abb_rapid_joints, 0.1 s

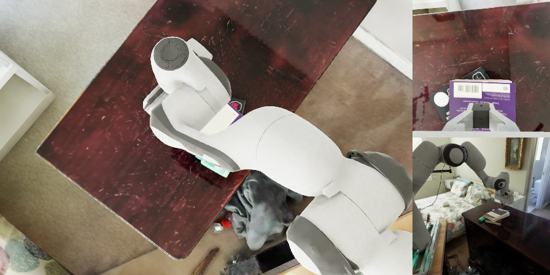R joints 12 44 6 -91 -6 135 44, 663 211 119, 0 0 -100, 38 -92 0, 0. Camera 375 269 1340, 12 -5 -99, -41 -91 0
MoveAbsJ [12.3,44.1,6.4,-91.2,-6.4,134.9,43.8], vmax, fine, tool0;
g_MoveTo 0.0;

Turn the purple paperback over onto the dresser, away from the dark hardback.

MoveAbsJ [12.4,44.6,6.3,-90.6,-6.5,134.6,43.9], vmax, fine, tool0;
